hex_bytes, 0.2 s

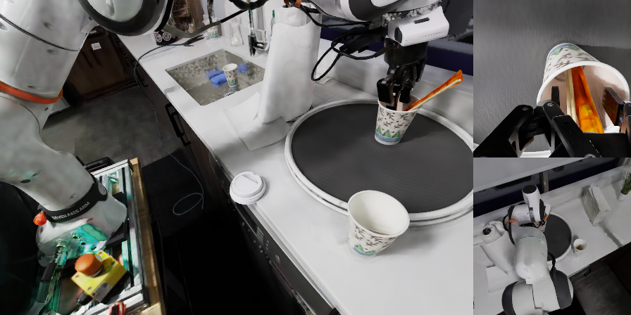R 340 350 495, 16 99 -6, 82 -10 56, 50. Camera 476, -11 68 73, 99 16 0

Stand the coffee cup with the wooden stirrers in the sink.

7FE8008148008008006EB
